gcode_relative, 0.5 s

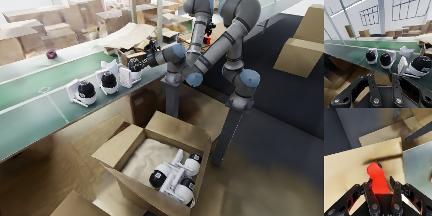R -740 -339 120, 0 1 -100, 87 -49 0, 61. L 391 -325 273, 32 -84 -44, -95 -30 -12, 44. Camera 1049 344 756, -61 -43 -66, -57 82 0

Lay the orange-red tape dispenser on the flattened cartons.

T1 G91 G1 X0.2 Y-0.2 Z-3.0 A-0.2 B0.4 C0.5 S21.3
T2 G91 G1 X0.0 Y0.0 Z0.0 A0.0 B0.0 C0.0 S44.1
